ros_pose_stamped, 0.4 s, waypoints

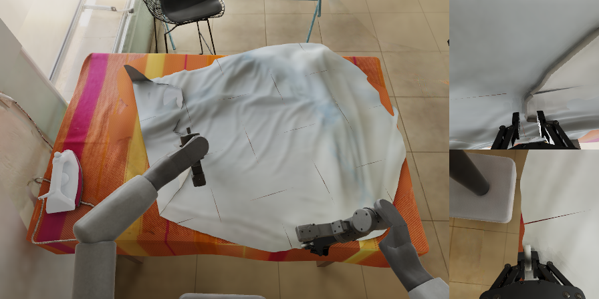R 324 -288 14, -7 46 -88, 99 16 0, 9. L 670 96 28, 48 13 -87, -25 97 0, 25. Camera 130 -58 1013, 47 3 -88, 2 -100 -3
right_pose: {position: {x: 0.3243, y: -0.2880, z: 0.0139}, orientation: {x: -0.630, y: -0.739, z: -0.156, w: 0.182}}
right_gripper: {position: 0.0094}
left_pose: {position: {x: 0.6705, y: 0.0955, z: 0.0283}, orientation: {x: -0.121, y: 0.959, z: 0.035, w: 0.255}}
left_gripper: {position: 0.0253}

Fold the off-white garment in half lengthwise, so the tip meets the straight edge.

right_pose: {position: {x: 0.3244, y: -0.2879, z: 0.0141}, orientation: {x: -0.630, y: -0.739, z: -0.156, w: 0.182}}
right_gripper: {position: 0.0000}
left_pose: {position: {x: 0.6694, y: 0.0950, z: 0.0181}, orientation: {x: -0.122, y: 0.959, z: 0.033, w: 0.253}}
left_gripper: {position: 0.0252}
